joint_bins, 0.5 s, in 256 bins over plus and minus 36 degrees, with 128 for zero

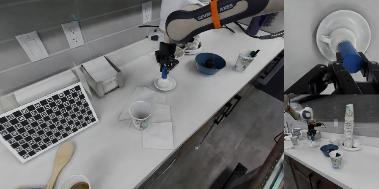R joints 11 29 0 -93 0 121 -78, 667 134 107, -2 0 -100, -100 -1 2, 30. Camera 273 600 581, 52 -43 -74, -63 -78 1

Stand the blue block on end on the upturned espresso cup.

128 128 128 128 128 128 128 0
